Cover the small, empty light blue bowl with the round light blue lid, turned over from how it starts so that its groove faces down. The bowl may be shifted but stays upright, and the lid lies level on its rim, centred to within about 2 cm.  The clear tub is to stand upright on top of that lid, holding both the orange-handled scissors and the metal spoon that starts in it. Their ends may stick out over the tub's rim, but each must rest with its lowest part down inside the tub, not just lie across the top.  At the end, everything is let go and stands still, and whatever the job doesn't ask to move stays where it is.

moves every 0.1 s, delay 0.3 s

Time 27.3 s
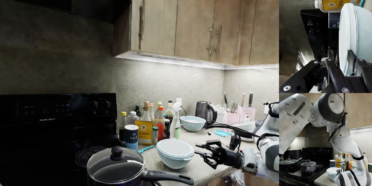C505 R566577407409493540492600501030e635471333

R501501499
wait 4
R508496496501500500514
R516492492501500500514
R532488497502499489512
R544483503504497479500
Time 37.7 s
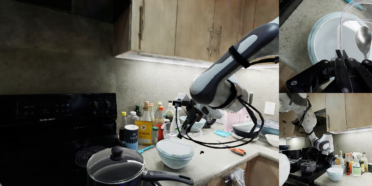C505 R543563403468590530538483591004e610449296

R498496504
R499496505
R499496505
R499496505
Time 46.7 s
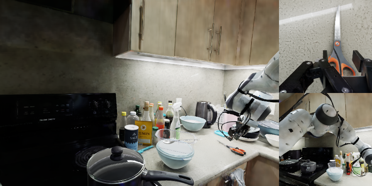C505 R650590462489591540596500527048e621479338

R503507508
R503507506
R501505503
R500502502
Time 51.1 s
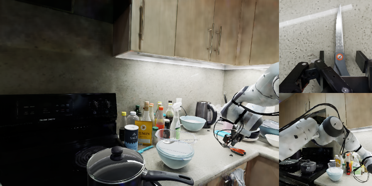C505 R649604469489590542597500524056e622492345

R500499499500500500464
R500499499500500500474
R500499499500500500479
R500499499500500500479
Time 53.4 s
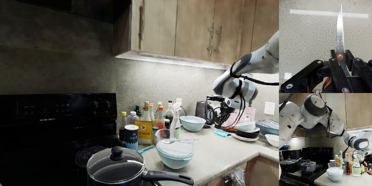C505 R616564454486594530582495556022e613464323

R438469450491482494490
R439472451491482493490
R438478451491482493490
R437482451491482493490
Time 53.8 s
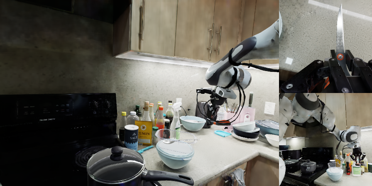C505 R594553441485597520569495573022e611457313

R436490453491482493490
R435495454492482493490
R438505458492482492490
R441514462492482492490
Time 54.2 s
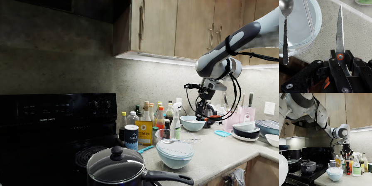C505 R573548427487599511553498585022e609454307

R457517473494487493490
R472519485496492494490
R489514497497496495490
R500508504498498495490
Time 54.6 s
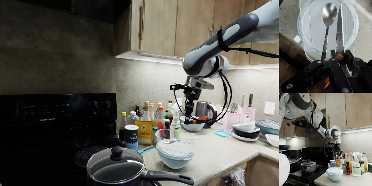C505 R552550412490599502536501593022e605454304

R504502507499499496490
R504499507499499496490
R504499507499499497490
R505499506499499497490
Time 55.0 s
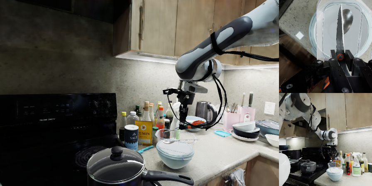C505 R549554410492600501533502594022e603455304

R505500506499500497490
R504501505
R502501503
hold
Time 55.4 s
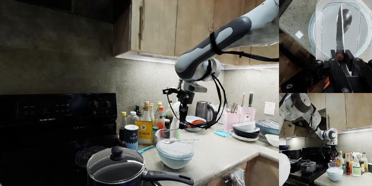C505 R549553411493600500533502594022e602456305

hold
hold
hold
hold
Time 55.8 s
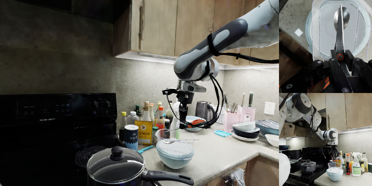C505 R550554412495600500533502594022e601457306

R500499498
R500500498
R500500498
R500500498
R500500498
R499510498
R498520498
R497530499
R495538501
R493537504
R491534504
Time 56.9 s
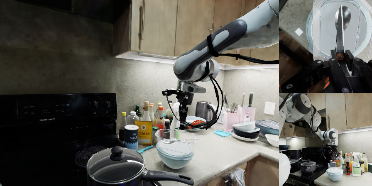C505 R550556411496600499533503594022e600457306

R491523504502500503490
R492514504502500504490
R493507503502500504490
R493504503501500504490
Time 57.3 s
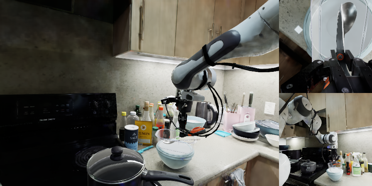C505 R550565411498600498533502594022e598459307

R493504503501500504490
R493504503501500504490
R495504503501500503490
R498504502
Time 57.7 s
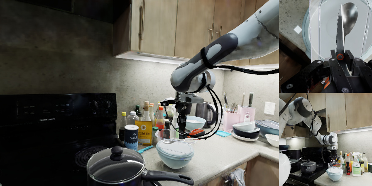C505 R549566411498600499534502594022e597460308

R500503501
R500502501
hold
hold
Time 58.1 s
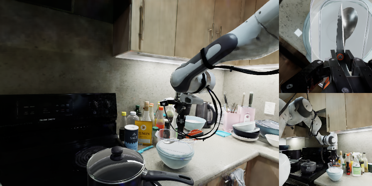C505 R548567411495600500534502594022e597460308

hold
hold
R500499500500500500519
R500499500500500500519
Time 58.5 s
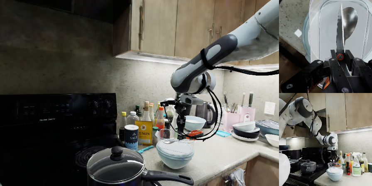C505 R548567411495600500534502594021e597460308

R500499500500500500519
R500499500500500500511
hold
hold
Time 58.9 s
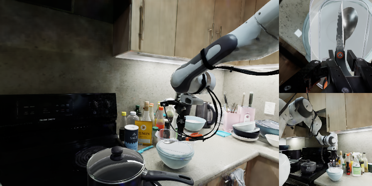C505 R548567411495600500534502594038e597460308

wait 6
R501491500
R501483500
R503470499
R505460498
R512451494
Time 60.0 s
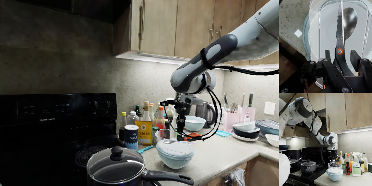C505 R547566412494600500533502594040e598460308

R517445492
R519453490498500497500
R519463490498501497500
R515479490498501496500
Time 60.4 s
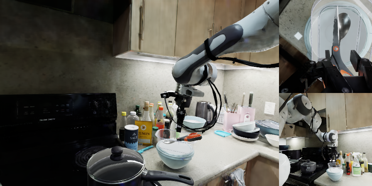C505 R548554413492600501533502594040e601457306

R512492492498501496500
R509500493498501495500
R508503494498502495500
R508503494498502495500
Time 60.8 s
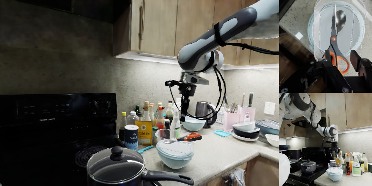C505 R550544412490600501532502595040e604454303

R508503494498502496500
R506502495499502496500
R504501497499502497500
R502501498
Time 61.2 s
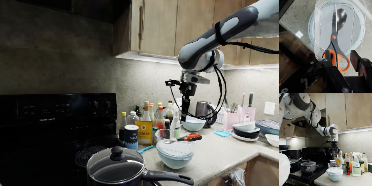C505 R551544411492600500532502595040e605454303

hold
hold
hold
hold
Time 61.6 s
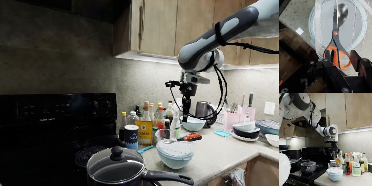C505 R552545410495600499534502594040e605454303

hold
hold
hold
hold
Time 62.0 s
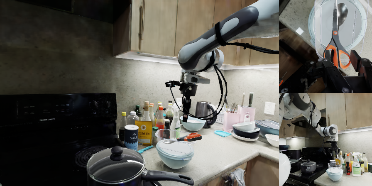C505 R553544410495600500534502594040e604454303

hold
hold
hold
hold
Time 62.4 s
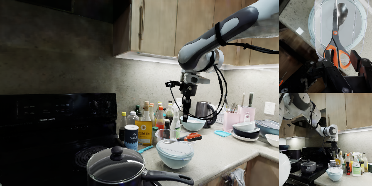C505 R553545410495600499534502594040e604454303

hold
hold
hold
hold
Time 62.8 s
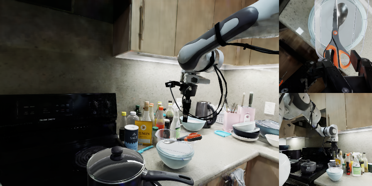C505 R553545410495600499534502594040e604454303

done
